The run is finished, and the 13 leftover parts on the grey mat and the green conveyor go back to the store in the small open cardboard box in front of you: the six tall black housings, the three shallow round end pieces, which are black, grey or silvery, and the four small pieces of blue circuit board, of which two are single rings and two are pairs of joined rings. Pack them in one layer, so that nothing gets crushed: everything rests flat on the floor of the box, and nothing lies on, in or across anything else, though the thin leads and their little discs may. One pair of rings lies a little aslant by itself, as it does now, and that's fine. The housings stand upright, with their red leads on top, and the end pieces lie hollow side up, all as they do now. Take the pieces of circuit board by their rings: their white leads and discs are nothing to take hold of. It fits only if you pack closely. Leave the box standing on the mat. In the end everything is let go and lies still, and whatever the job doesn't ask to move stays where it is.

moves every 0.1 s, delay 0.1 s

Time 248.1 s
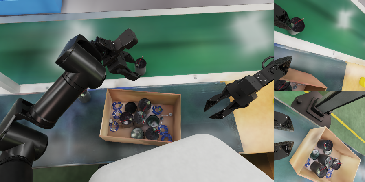C568 R567669295447580471451500587023e638596240 L502675348556580522536501407065e427628264

L510506532501487496500
L508506526500489496500
L506505517500493497500
L504505514501494498500
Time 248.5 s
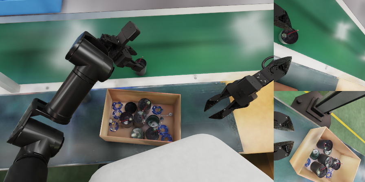C568 R567669295447580471451500587023e638596240 L505677360555577533550500414065e437629267

L504506513501494499500
L504506511500494498500
L504504509500495498500
L503504508500496499500
